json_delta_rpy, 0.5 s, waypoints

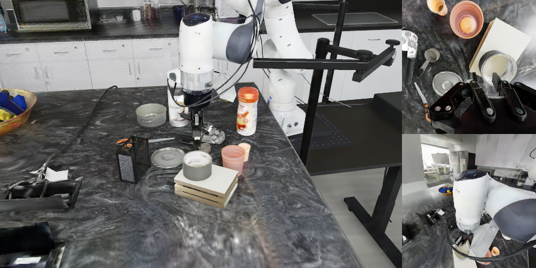R 454 454 149, 0 0 -100, 20 98 0, 36. Camera 606 1318 685, -16 -85 -51, -98 19 -1

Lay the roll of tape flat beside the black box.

{"arm": {"position": {"x": 0.8, "y": -0.7, "z": -52.8}, "rotation": {"roll": -0.3, "pitch": 0.3, "yaw": -0.5}}}
